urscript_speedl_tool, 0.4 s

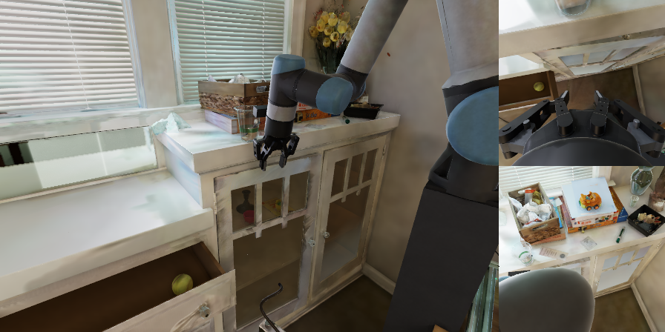R 70 283 711, -8 97 22, 92 -1 38, 54. Camera 637, 0 38 93, 100 0 0

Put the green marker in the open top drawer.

speedl(in_tool([0.049, 0.150, -0.110, -0.05, 0.00, 0.20]), a=5)
rq_move(104)
